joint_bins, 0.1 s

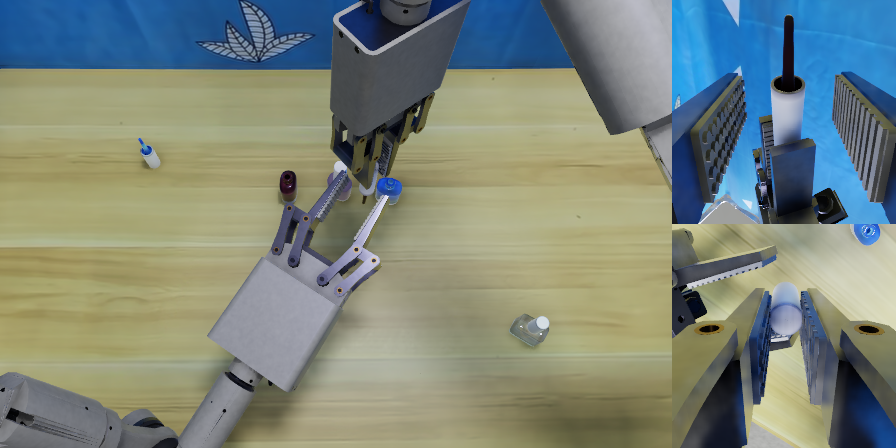R joints -13 89 76 -43 42 116 -3, 520 -101 227, -16 5 -99, 60 -79 -13, 13. L joints 6 104 47 -77 19 95 24, 503 -90 186, 82 -55 18, 56 83 -6, 40. Camera 271 -55 777, 33 -2 -95, -1 -100 2

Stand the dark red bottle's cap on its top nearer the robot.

128 128 128 128 128 128 128 0 130 127 125 129 131 126 130 131
